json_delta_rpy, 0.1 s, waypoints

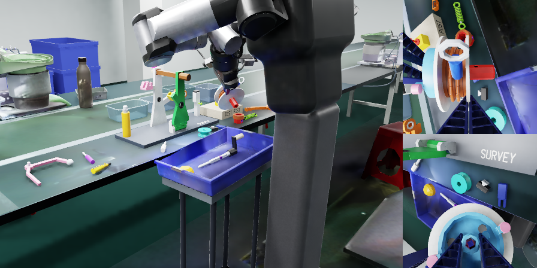R 346 -115 156, -17 55 -82, 10 -81 -57, 21. L 287 -61 162, 30 -56 -77, -82 27 -51, 4. Camera -569 1004 473, 64 -69 -33, -73 -68 1

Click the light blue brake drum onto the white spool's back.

{"right": {"position": {"x": 0.4, "y": 1.3, "z": 0.1}, "rotation": {"roll": 0.4, "pitch": 0.4, "yaw": 0.5}, "grip": 0.00}, "left": {"position": {"x": -0.9, "y": -0.9, "z": 0.3}, "rotation": {"roll": -0.1, "pitch": 0.0, "yaw": -0.1}, "grip": 0.00}}
